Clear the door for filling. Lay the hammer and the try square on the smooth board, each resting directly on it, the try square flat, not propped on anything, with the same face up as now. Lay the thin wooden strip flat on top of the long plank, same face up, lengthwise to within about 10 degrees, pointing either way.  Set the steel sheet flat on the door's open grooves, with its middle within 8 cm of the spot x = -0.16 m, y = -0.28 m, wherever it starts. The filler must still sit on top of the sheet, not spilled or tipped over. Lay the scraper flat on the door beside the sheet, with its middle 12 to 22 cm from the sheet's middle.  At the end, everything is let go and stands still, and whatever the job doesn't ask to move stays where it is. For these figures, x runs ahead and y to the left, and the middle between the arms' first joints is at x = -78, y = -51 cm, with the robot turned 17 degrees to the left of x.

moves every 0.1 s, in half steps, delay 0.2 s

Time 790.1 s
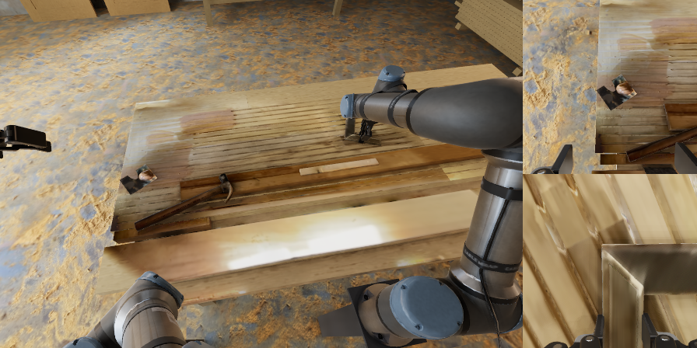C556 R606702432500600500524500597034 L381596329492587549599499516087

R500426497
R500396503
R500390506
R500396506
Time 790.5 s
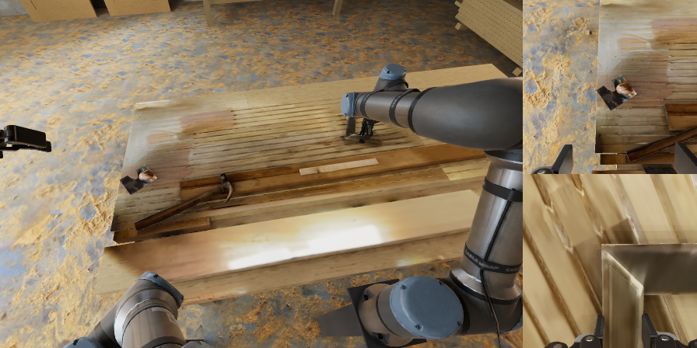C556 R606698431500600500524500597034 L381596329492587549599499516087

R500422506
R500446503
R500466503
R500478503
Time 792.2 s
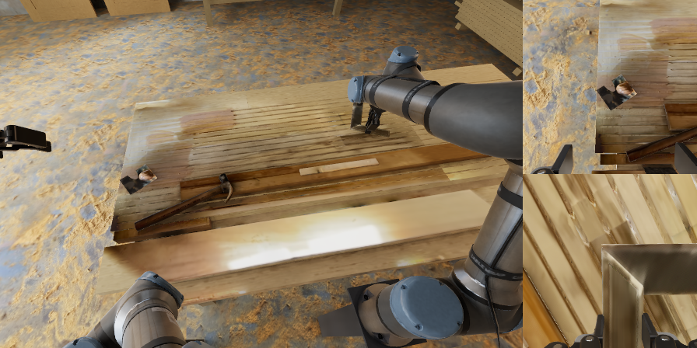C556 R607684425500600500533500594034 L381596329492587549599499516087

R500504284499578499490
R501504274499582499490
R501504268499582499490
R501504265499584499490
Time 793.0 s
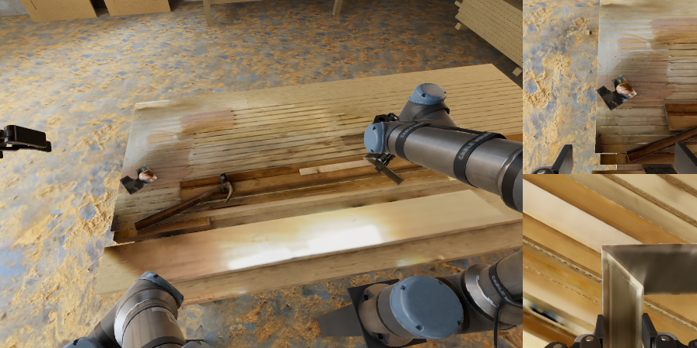C556 R607683373501600498584500554034 L381596329492587549599499516087

R501538291497578500490
R501560313497564500490
R501582368499542499490
R500594417499526499490
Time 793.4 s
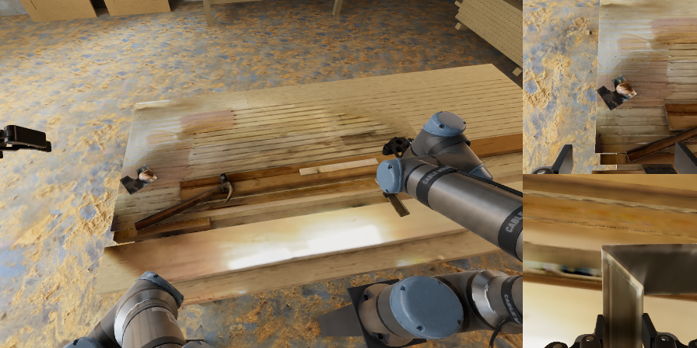C556 R607685347501600497598500522034 L381596329492587549599499516087

R499586453500514500490
R500574475500506500490
R500556486
R500540492
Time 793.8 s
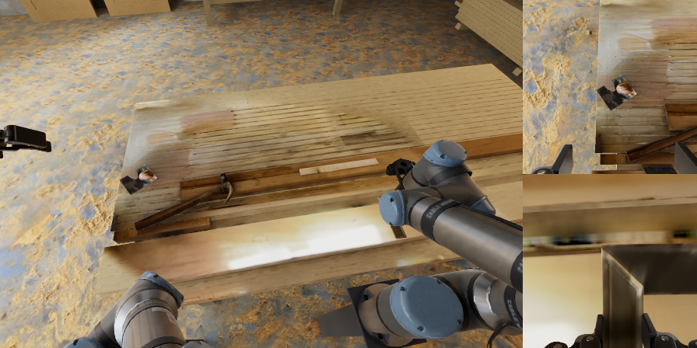C556 R607695337501600497599500511034 L381596329492587549599499516087

R499526493
R500518494
R499512496497500500522
R499508496497500500522
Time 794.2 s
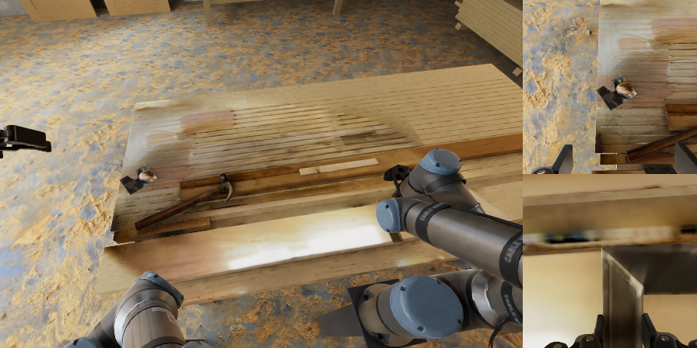C556 R607700337500600498599500511034 L381596329492587549599499516087

R499506496497500500522
R500504497499500499522
R500502497500500500517
hold
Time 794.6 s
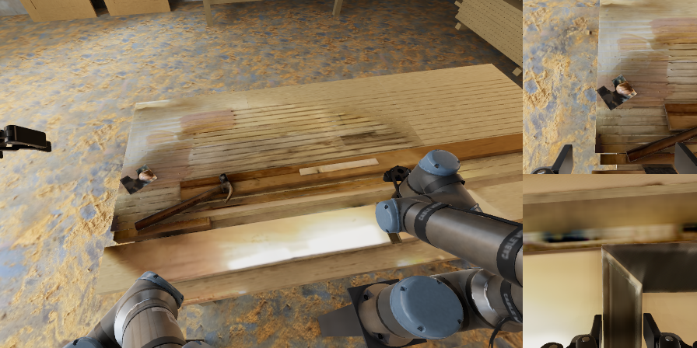C556 R607700336501600497599500510054 L381596329492587549599499516087

hold
hold
hold
R500480500 L507518496497510503460
R500460500 L514536492494520506460
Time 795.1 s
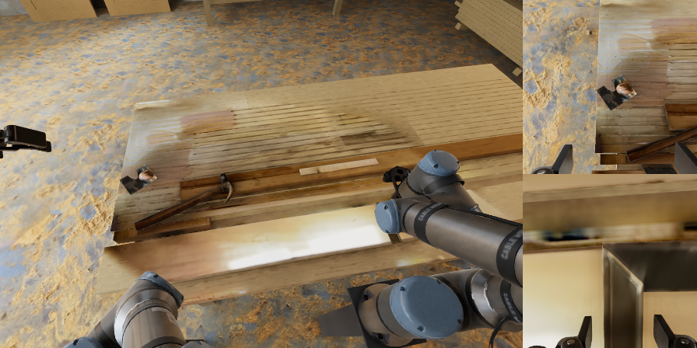C556 R607701336501600497599500510056 L381596329492587549599499516087

R500426500 L527568485488540511460
R500398503 L539594477486554517490
R500366503 L550624471481572521460
R500342503 L559646466478584524473
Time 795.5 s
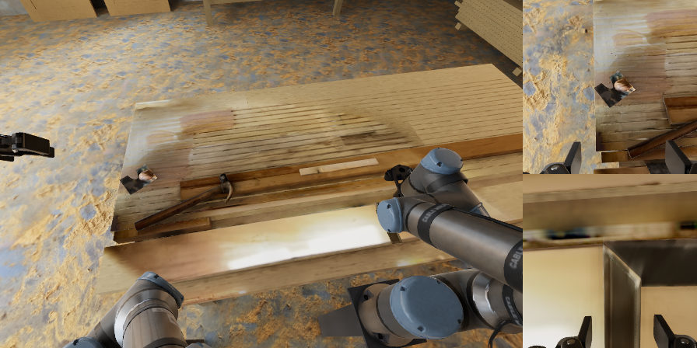C556 R607695336501600497599500510056 L383601328495588547600503506059

R500338500 L563660462477592525485
R500342500 L567668460475598526485
R500364497 L569672459474600528494
R500386497 L570672457474602528500
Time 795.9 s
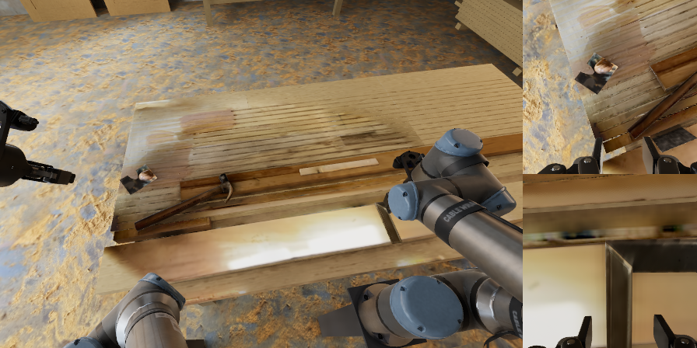C556 R607677336501600497599500511056 L390619324501592540595512471033

R501422499 L569674456474602528500
R500450500 L569674456474602528500
R500472500 L567674457474600528500
R499484501 L567672457474600528500
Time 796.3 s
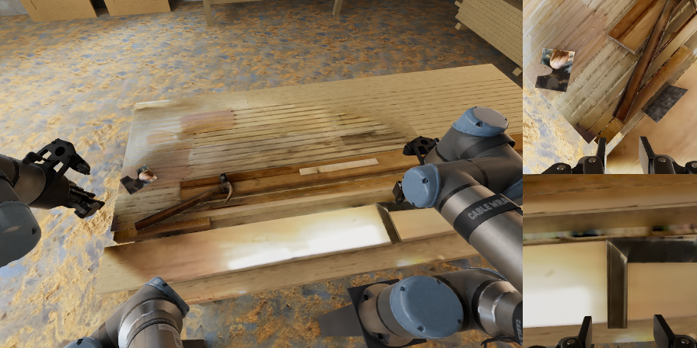C556 R607665336501600497599500511056 L398640319504596528572516433032

R499492501 L562658460475592526500
R500494503 L556644463478584524500
L546616470483568519500
L534592475487554515500
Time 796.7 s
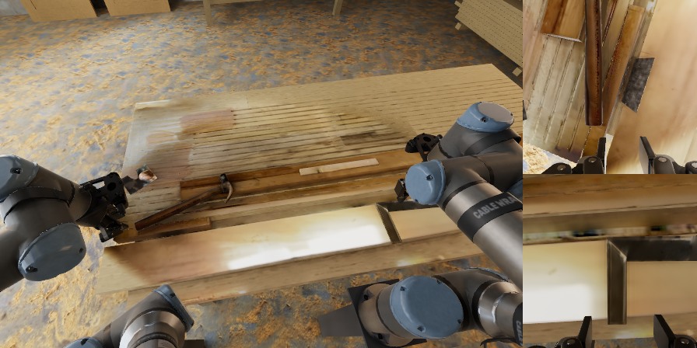C556 R607663336501600497599500510056 L406660314502599516538514409032

L523562483491536511500
L514538489494522506500
L509522494497512503500
L503512497499506501500
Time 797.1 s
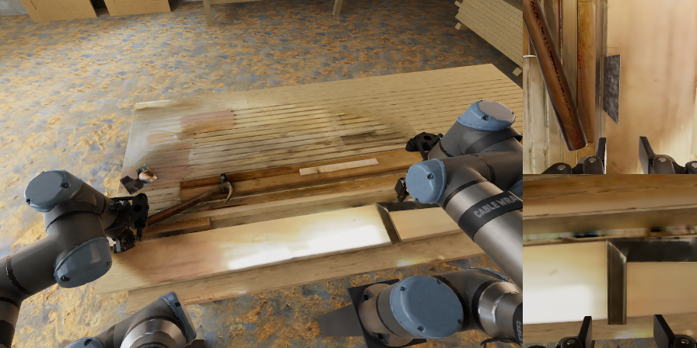C556 R607663336500600497599500510056 L410670311499599511517511402032

L501506499
hold
hold
hold
